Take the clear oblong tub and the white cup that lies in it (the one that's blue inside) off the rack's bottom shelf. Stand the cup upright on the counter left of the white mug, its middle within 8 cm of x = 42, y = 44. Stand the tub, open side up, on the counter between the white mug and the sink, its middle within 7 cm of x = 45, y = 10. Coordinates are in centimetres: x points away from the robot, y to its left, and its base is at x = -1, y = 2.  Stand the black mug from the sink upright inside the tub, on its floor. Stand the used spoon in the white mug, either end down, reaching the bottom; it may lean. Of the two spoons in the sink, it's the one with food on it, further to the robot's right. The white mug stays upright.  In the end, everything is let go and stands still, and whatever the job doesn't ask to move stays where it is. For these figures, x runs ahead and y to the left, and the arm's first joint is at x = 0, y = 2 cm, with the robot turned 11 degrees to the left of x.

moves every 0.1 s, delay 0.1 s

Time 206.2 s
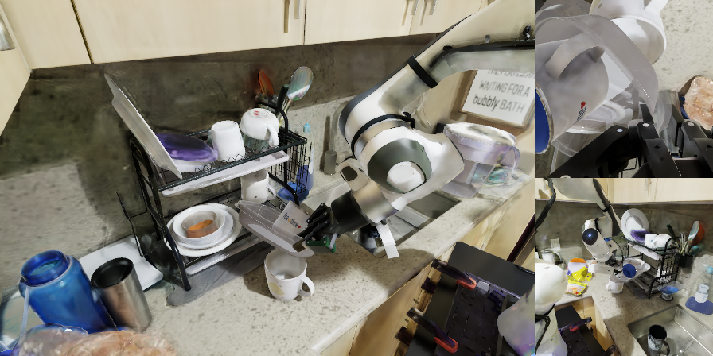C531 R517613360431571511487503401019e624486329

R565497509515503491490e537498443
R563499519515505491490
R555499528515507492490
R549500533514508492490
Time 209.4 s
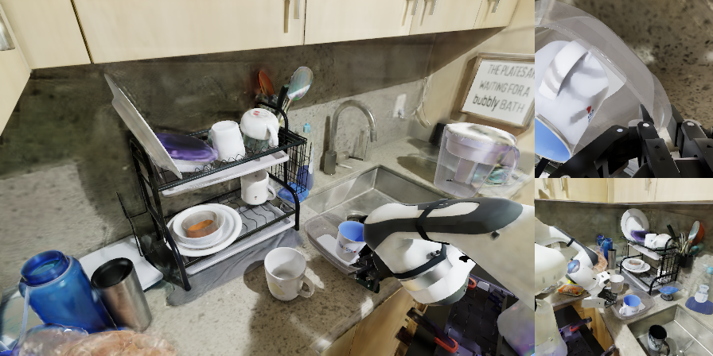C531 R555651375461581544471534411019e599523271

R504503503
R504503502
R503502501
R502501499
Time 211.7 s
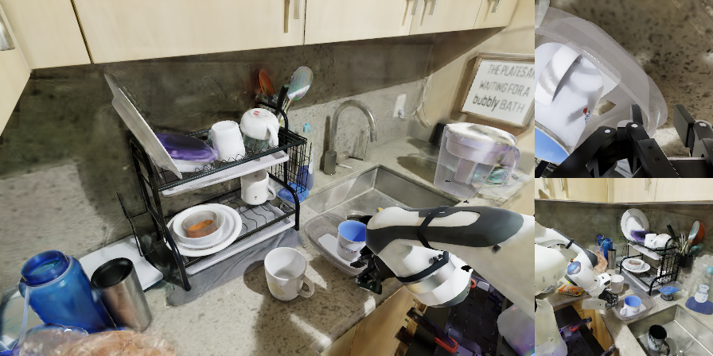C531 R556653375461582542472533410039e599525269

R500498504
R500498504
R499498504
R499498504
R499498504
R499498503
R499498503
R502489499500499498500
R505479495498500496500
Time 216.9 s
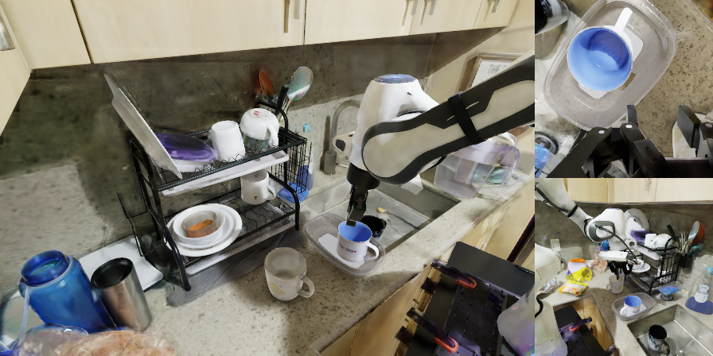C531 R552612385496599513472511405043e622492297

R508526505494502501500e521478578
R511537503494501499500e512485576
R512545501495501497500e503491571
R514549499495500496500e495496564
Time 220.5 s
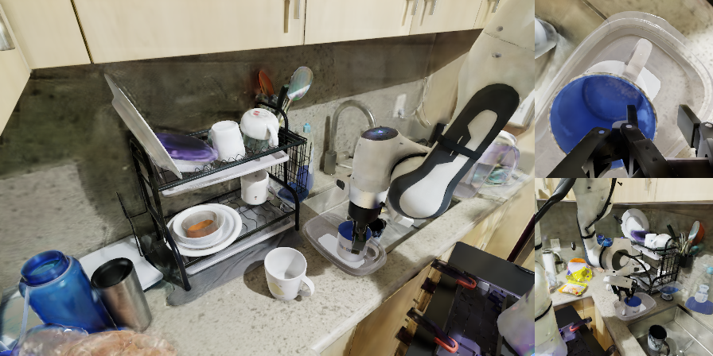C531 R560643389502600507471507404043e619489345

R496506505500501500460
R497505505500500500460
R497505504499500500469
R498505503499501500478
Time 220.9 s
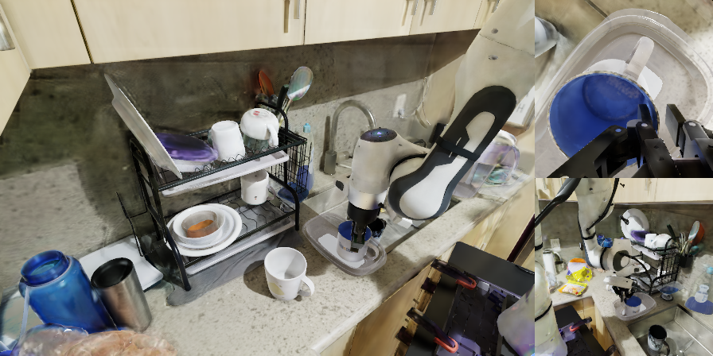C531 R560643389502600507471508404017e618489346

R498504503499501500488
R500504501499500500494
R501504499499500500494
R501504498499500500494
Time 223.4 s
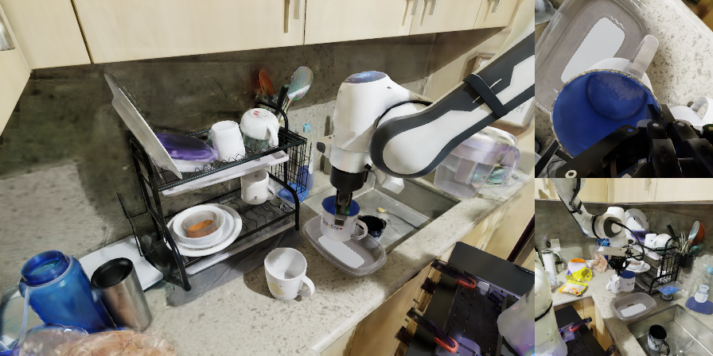C531 R540612377501600508471508405006e629485326

R458494465
R458494466
R459494467
R459494467
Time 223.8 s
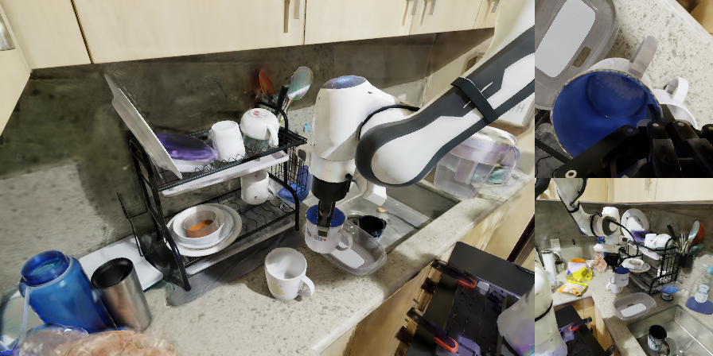C531 R530613369500600507471507405006e624485329

R459494468
R459494467
R459494467
R459494467
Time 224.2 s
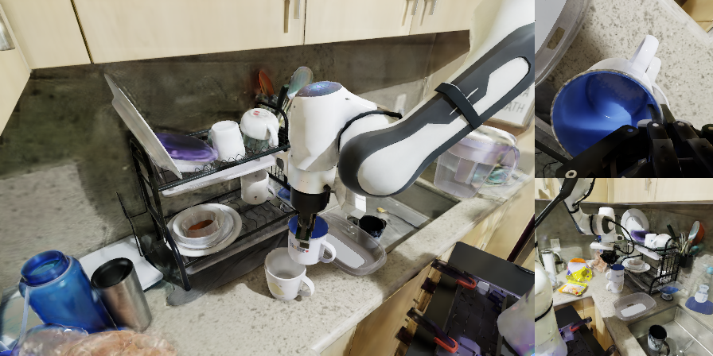C531 R518613361500600507471506405006e618487334

R459494467
R459493467
R459493467
R458493466
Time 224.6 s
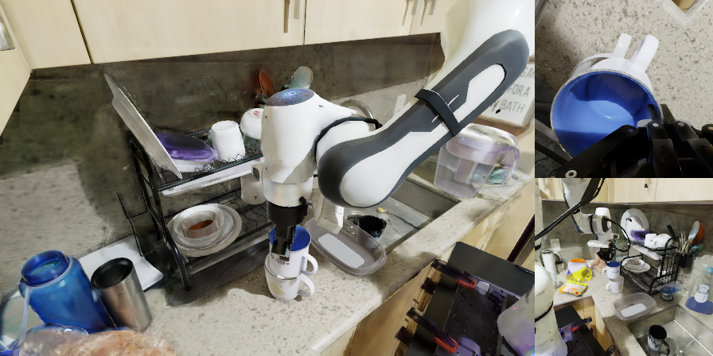C531 R507614353500600506471506405006e610490338

R458493466
R459495466
R459496466
R460501467
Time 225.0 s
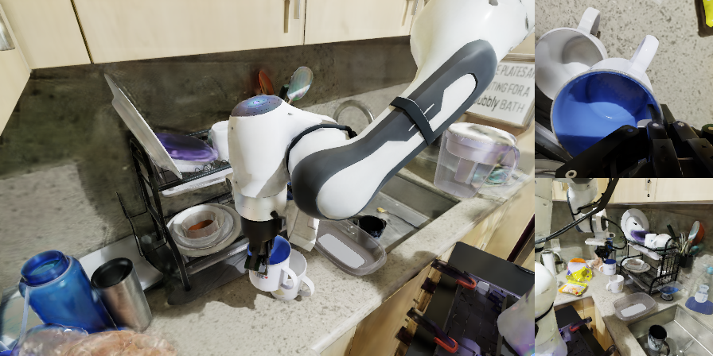C531 R494615343500600506471506405006e600496341

R461506468
R465514471
R469522475
R477529481
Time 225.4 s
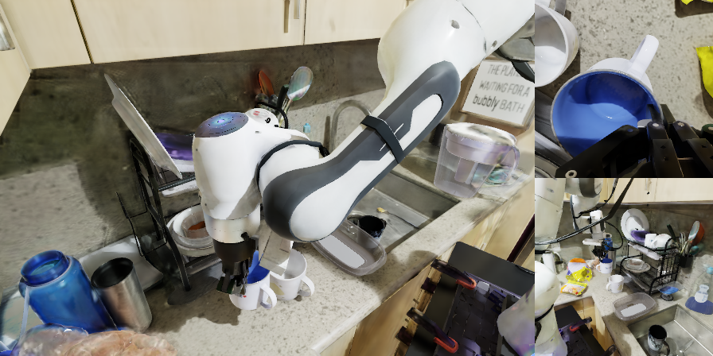C531 R485619336500600506471505404006e591502343

R483534486
R488535491
R491532493
R493523495
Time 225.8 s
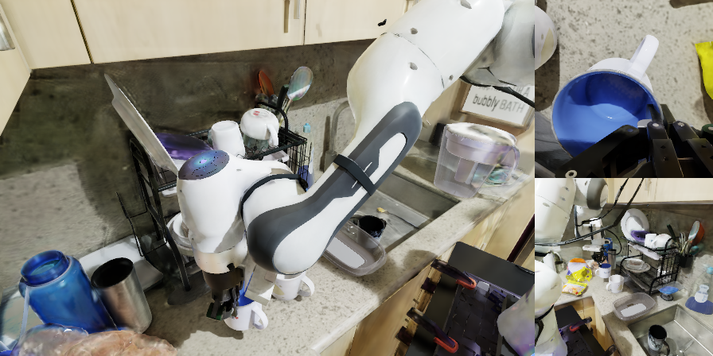C531 R481632333503600505471506405006e583509345

R494516495
R495510495
R495506495
R496503494
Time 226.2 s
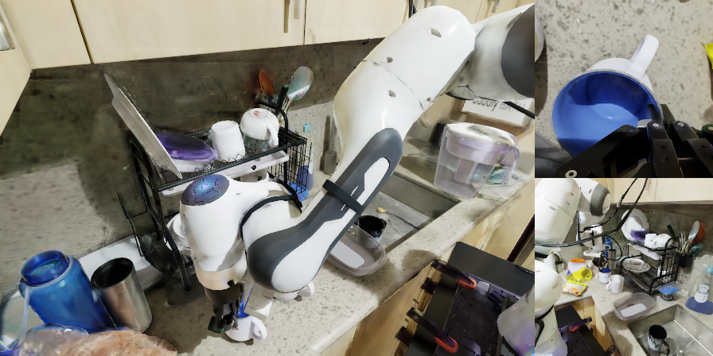C531 R480642333503600505471505405006e579514346

R496501494
R496498495
R497498495
R497501495
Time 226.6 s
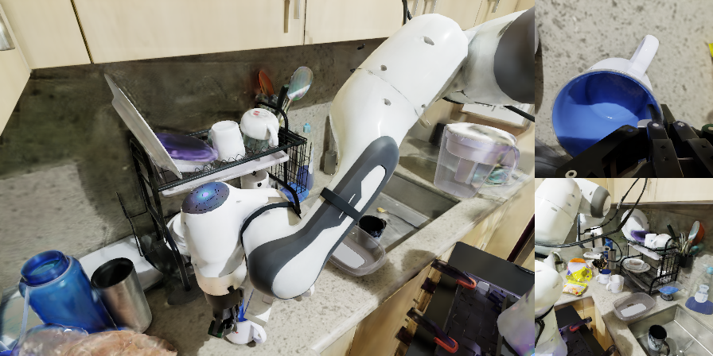C531 R480644333503600505470506405006e578515346

R498504495
R498505495
R499505494
R499505494
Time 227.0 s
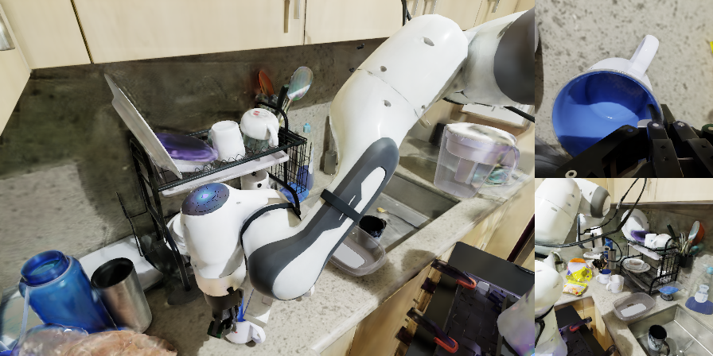C531 R479644333502600506470507405006e578516346

R499504494
R499504494
R499504494
R499504494
R499504494
R499504494
R500504494500499500534
R500504494500499500534
R500504494500499500533
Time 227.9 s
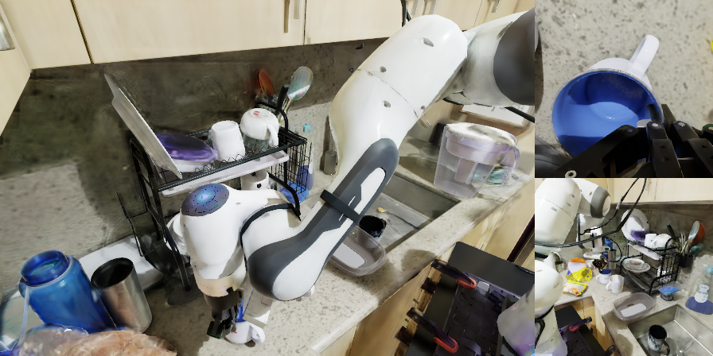C531 R479645333502600506470506405011e577516346

R500500495501499500524
R499496496501499500515
R499494498501500500506
R500494500
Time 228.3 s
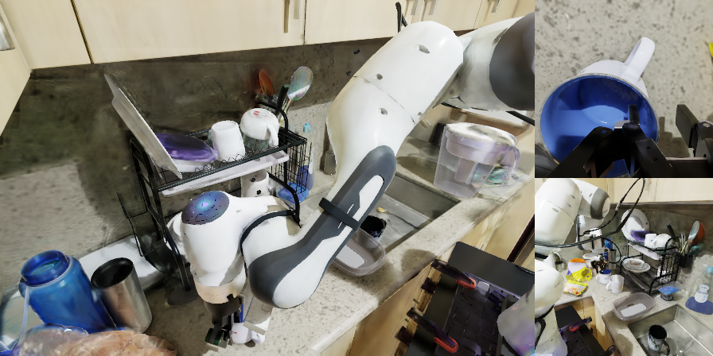C531 R479646331502600506471506404039e576517345

R502495502
R504496502
R504497502
R505497501
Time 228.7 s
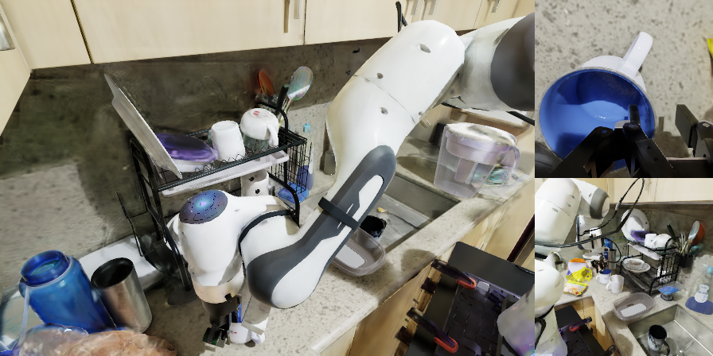C531 R478646332501600507471507404039e576517345

R505498500
R504499499
R504487499
R503475498
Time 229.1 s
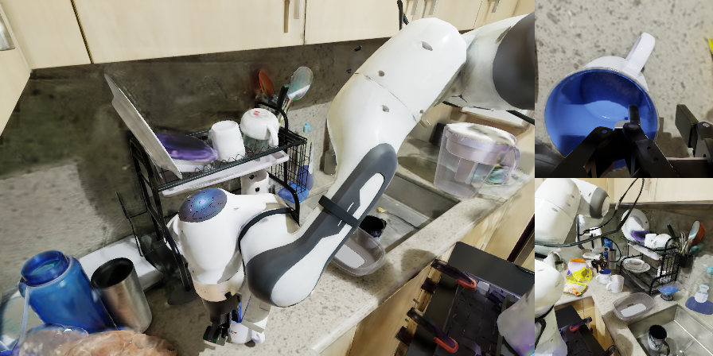C531 R479645332502600507471507405039e577516344

R505463500
R507455501
R517460509499497500500
R527467517499496500500
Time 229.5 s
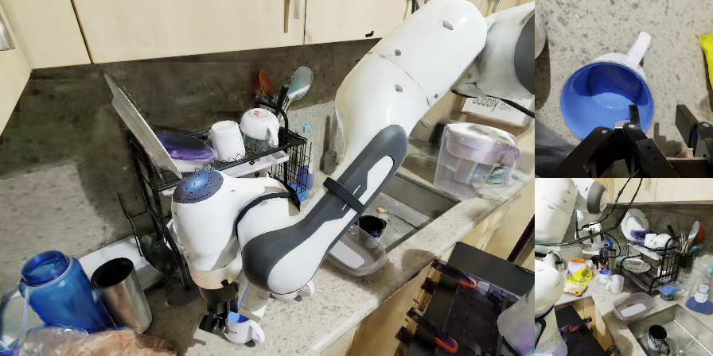C531 R479634333502600508468508405039e581511343

R536481526499495499500
R541491530498495499500
R543497530498495500500
R541500528498495501500
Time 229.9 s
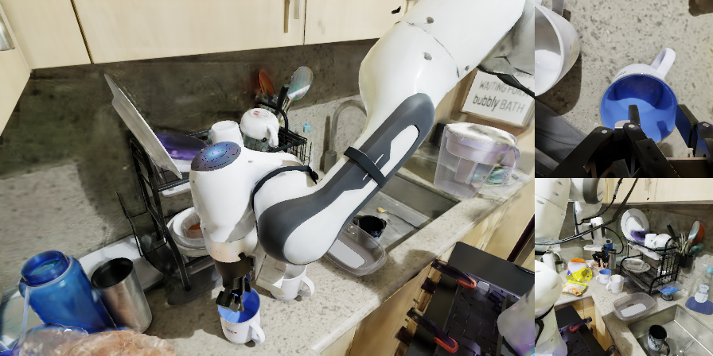C531 R489629341504600508470509405039e589504344

R540500527498494502500
R539499526498494502500
R539498526498494503500
R538497527498494503500
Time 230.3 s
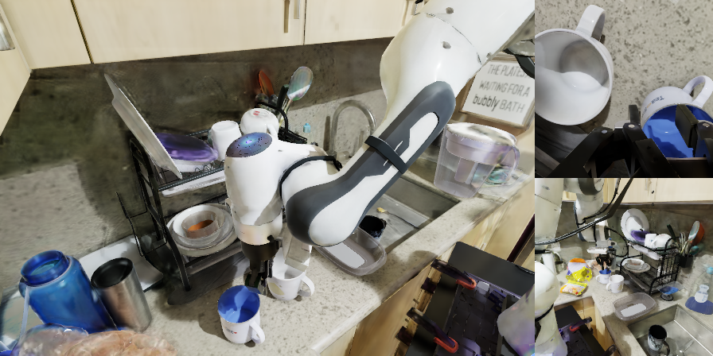C531 R500629350505600508472509404039e596499345

R538497527499494503500
R537497527499494503500
R537498526499494503500
R536498526499494503500
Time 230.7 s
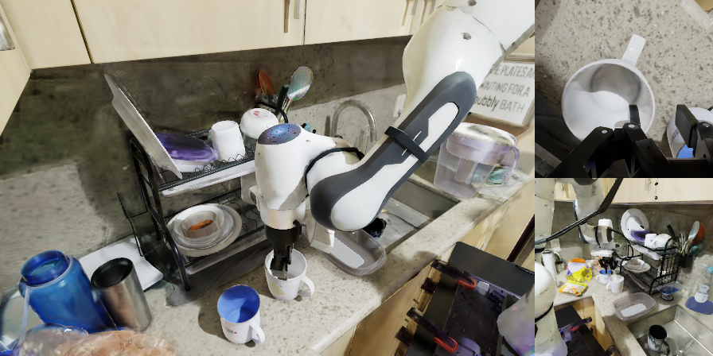C531 R510629358505600507473508404039e603495344

R536499527499494503500
R535499528500494503500
R535500529500495503500
R535500530500495503500
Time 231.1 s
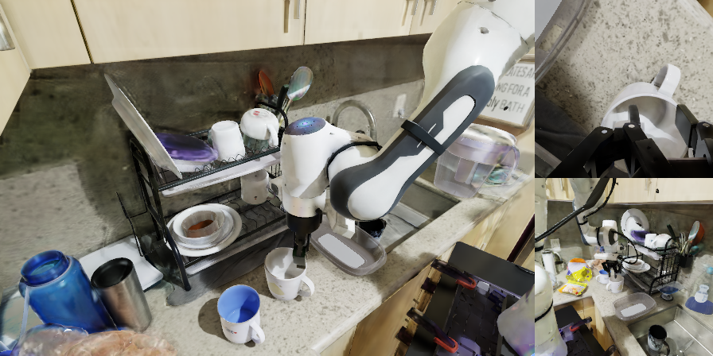C531 R521629366505600507475508403039e609491343

R534501530500494503500
R534501530500494503500
R533502530500494503500
R533502530500494503500
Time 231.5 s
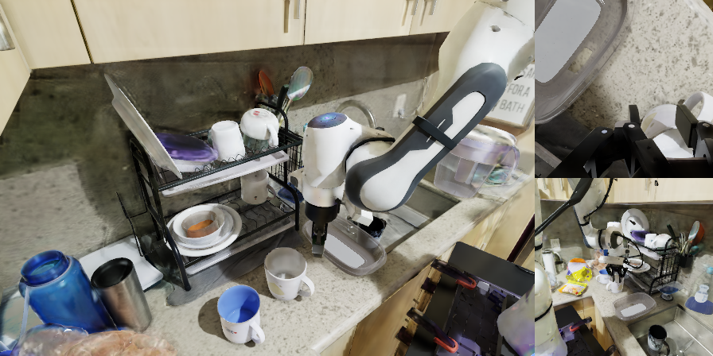C531 R534630376505600506477507403039e615489342

R532503531501494503500
R532503531501494503500
R532504531501494503500
R532504531501494503500
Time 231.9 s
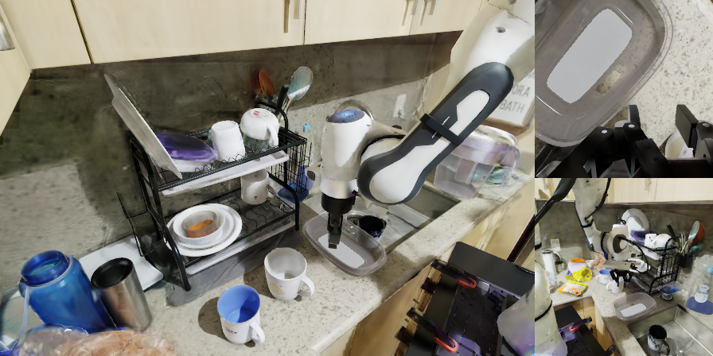C531 R543632384504600506479507403039e618488341

R532504531501495503500
R532504531501495503500
R531505531501494503500
R531505532501494503500
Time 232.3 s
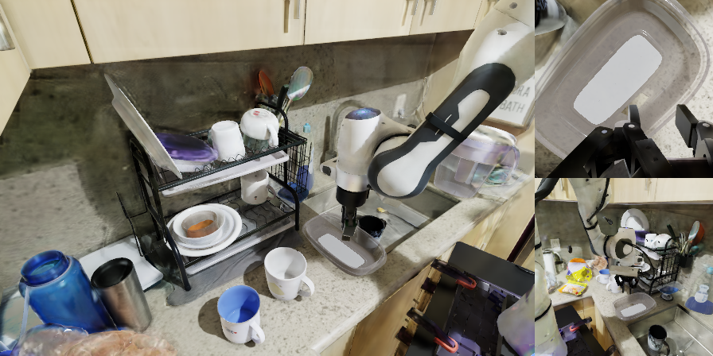C531 R556633394504600506480506402039e621487342

R531505532501494503500
R531505532501494503500
R531505532501494503500
R531505533501494503500
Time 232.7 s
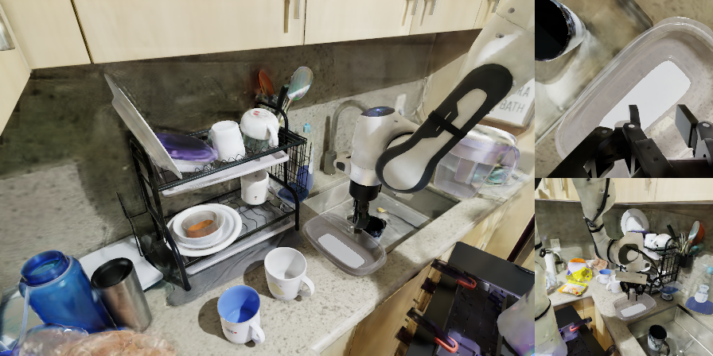C531 R565635401503600505482506402039e623487344

R531506533502494502500
R531507533502494502500
R531511533502494502500
R530516533501494502500
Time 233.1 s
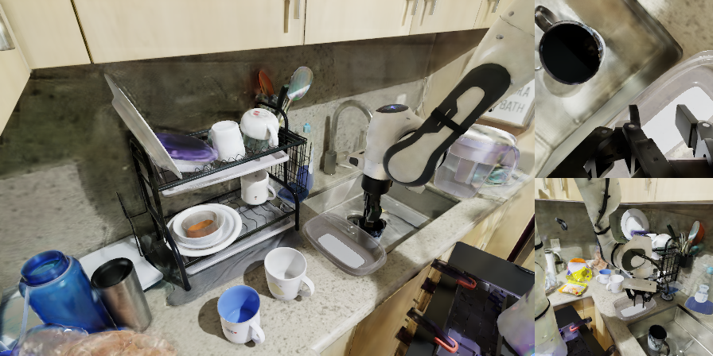C531 R577636411503600506483506402039e625488346

R527523531501494502500
R522527528501495501500
R515526523501495501500
R509526519501495501500
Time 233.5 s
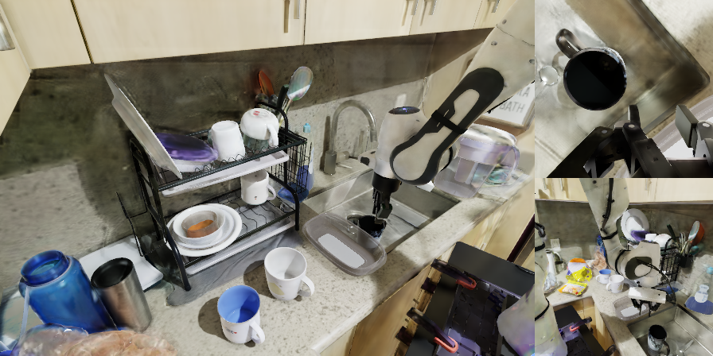C531 R586641417502600505483506402039e626489351

R504524518501494501500
R501522517502494501500
R500519517502495501500
R499517516502495501500
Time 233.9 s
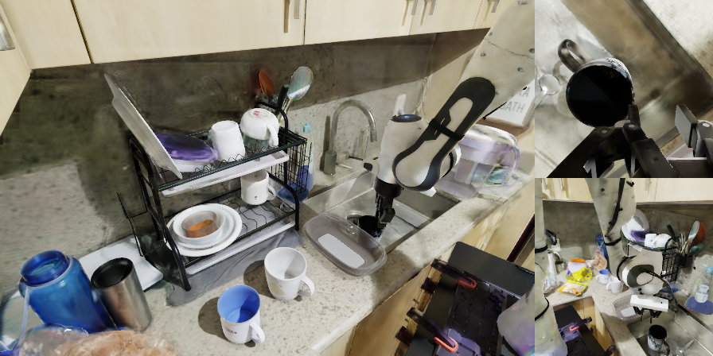C531 R589646419502600505484506401039e624491356

R497514514501496502500
R497513514501496502500
R497513514502496502500
R498514514502495501500
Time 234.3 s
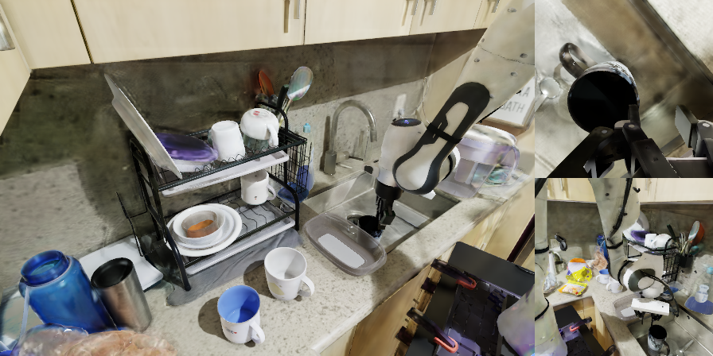C531 R590649420502600505484506401039e624492359

R497513513502495501500
R496511512501496501500
R494508511501496501500
R493506510501496501500
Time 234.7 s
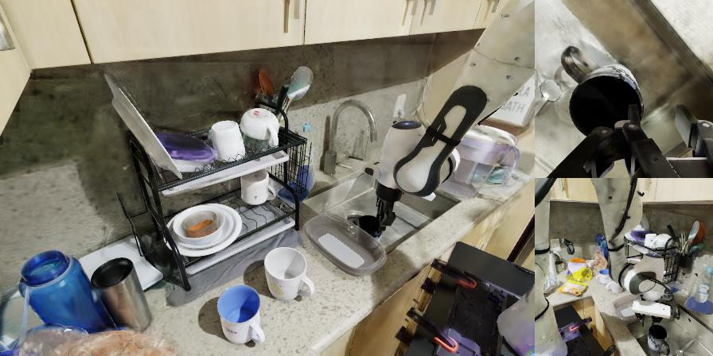C531 R591651421502600505484506401039e623493361

R494505510502496501500
R494505509502496501500
R495505508501496501500
R497505505
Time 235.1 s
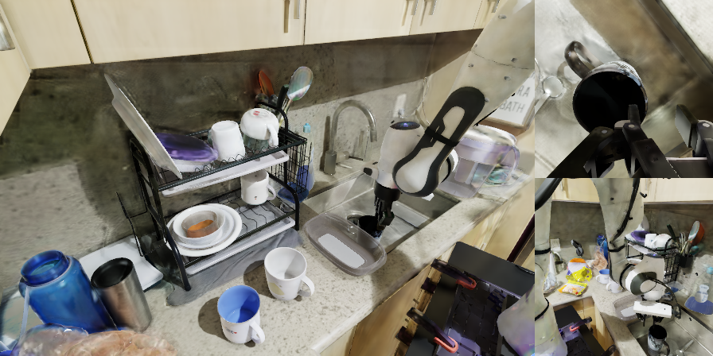C531 R590651422502600506486507401039e623494362

R499503503
R499501502
hold
R499498499
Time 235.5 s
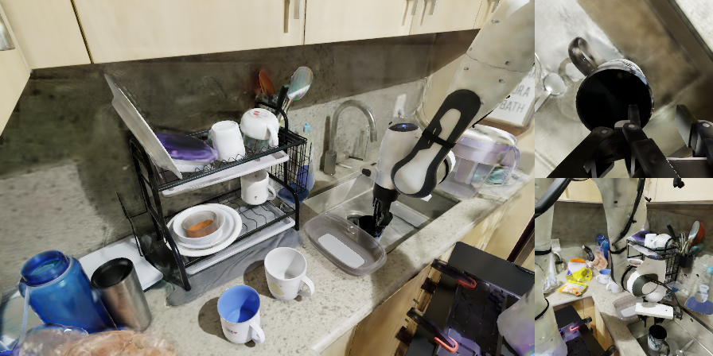C531 R589652423501600507488507401039e622495364

R500498498
R500498498
R501498498
R501498498
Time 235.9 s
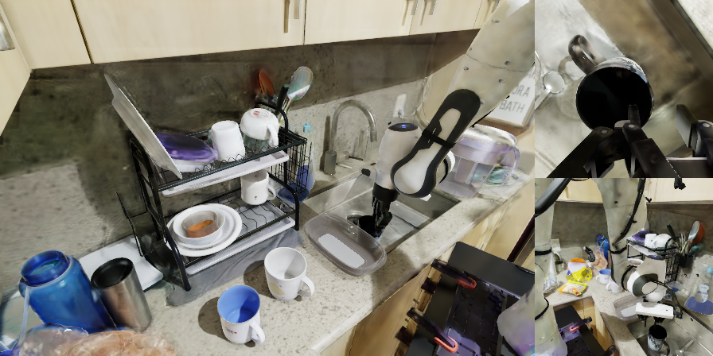C531 R589652423501600507488507401039e622495364

R501498499
R501498499
R501498499
R501498498
R501498498
R501499498
R501499498
R501499498
R501500498
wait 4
